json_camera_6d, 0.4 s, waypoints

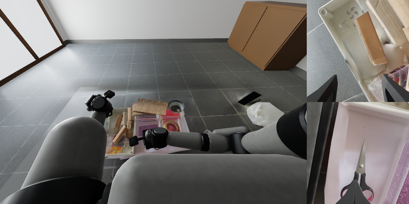R -32 249 629, -17 66 73, -26 -74 62, 0. L -281 64 653, 4 39 92, 90 40 -20, 49. Base. Camera 894, -1 -69 -72
{"right": {"position": [-0.032, 0.249, 0.629], "rotation": [-0.949, 0.085, -0.304, -0.264, -0.743, 0.615], "gripper": 0.000}, "left": {"position": [-0.281, 0.064, 0.653], "rotation": [0.444, -0.830, 0.337, 0.895, 0.397, -0.203], "gripper": 0.049}, "base": [0.000, 0.000, 0.000]}

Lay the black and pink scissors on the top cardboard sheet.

{"right": {"position": [-0.033, 0.252, 0.628], "rotation": [-0.949, 0.086, -0.304, -0.264, -0.744, 0.614], "gripper": 0.035}, "left": {"position": [-0.280, 0.064, 0.653], "rotation": [0.445, -0.828, 0.341, 0.895, 0.396, -0.206], "gripper": 0.050}, "base": [0.000, 0.000, 0.000]}
